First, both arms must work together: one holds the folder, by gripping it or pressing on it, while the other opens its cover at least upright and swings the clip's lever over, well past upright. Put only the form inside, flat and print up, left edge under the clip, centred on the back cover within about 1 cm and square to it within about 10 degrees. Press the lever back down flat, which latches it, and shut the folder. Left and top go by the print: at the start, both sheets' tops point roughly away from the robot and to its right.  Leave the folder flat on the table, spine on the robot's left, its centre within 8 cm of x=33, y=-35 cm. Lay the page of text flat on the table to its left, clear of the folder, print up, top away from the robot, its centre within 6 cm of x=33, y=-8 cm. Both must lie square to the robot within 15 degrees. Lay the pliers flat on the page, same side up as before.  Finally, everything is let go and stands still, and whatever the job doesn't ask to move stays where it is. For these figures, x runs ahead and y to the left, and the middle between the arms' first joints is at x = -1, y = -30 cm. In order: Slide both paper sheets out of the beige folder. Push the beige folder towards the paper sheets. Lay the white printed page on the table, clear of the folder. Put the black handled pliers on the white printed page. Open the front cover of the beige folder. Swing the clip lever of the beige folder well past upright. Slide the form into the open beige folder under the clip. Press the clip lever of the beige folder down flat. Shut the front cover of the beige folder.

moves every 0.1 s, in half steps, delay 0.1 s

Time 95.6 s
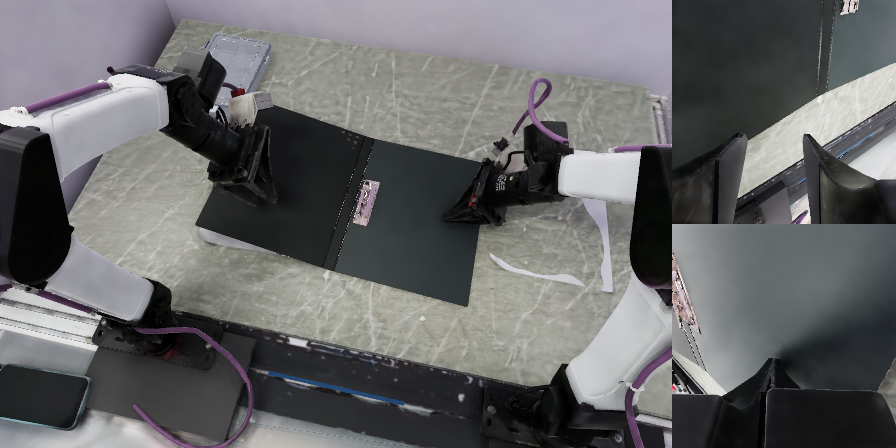C562 R548679349440573532571567478000 L472658344554584504581449472043

R446464548506506507500 L560500545529478534494
R436464550506506507500 L577498548533480535495
R443464546506504507500 L572492553533482527500
R466468537506504507500 L574488561535478525493
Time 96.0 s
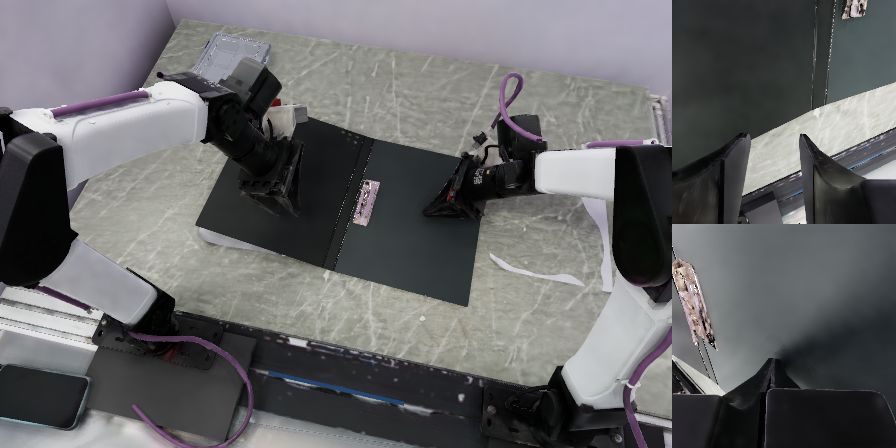C562 R540679352440574532571567478000 L481661341540591506588464470038

R487474530504506507500 L576486562537476526493
R498480527504506507500 L594484558537480528495
R500480525506504507500 L579484549534482523500
R500486525506504507500 L573486547533480525493
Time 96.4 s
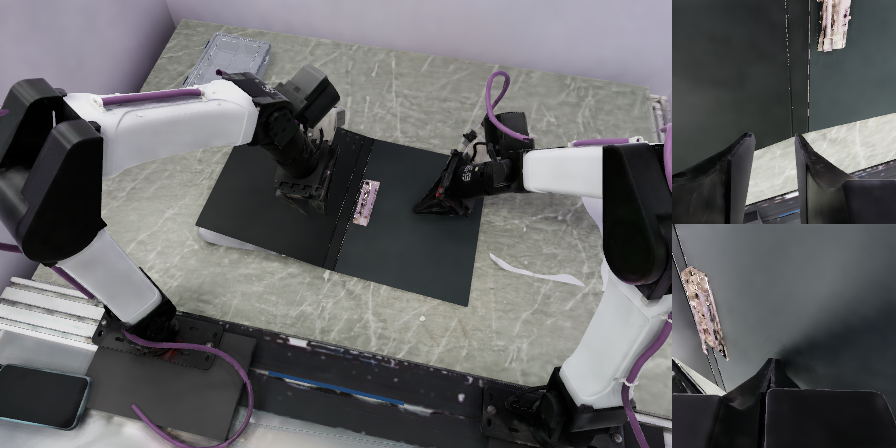C562 R536679354440573532570568477000 L493663342528595513592478467031

R501490522505504505500 L566488544533480525493
R503494520503504505500 L570486545533482527495
R504496518 L570488537532484523500
R505500513 L545496535528484516500
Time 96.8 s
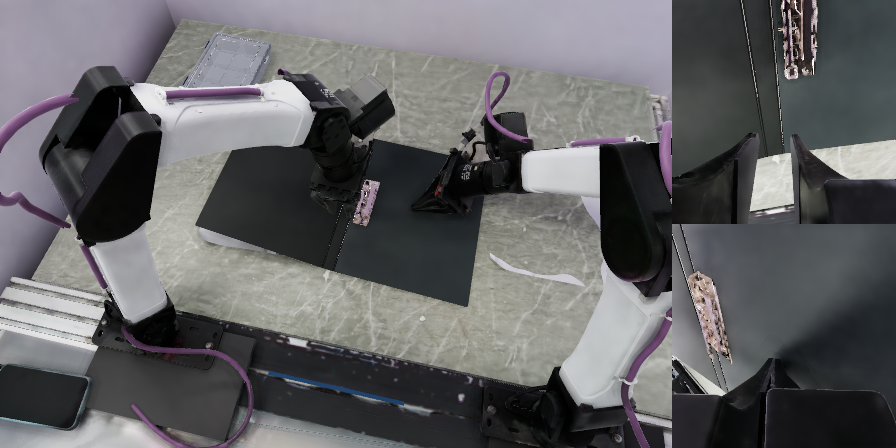C562 R535679355438571533568570479000 L505664343514597520594493467025

R507502513 L526502539527484508500
R509504510 L512506540524484505500
R510506508 L514504542523486501500
R510506508 L517506539523488501500
